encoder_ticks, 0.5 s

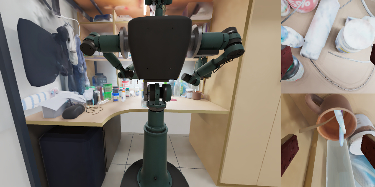R joints 148 -110 106 94 -40 -120 -6, 471 -484 194, 37 -14 -92, 34 94 -1, 61. L joints -129 -119 113 -70 30 96 -48, 626 217 172, 47 16 -87, 37 -93 2, 69. Camera -646 57 304, 98 6 -20, 6 -100 0
3737,795,3258,3119,1595,680,1977,61,584,698,3334,1255,2386,3143,1502,69

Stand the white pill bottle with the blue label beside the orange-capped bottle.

3735,794,3259,3116,1593,681,1981,60,556,692,3371,1354,2359,3058,1495,69
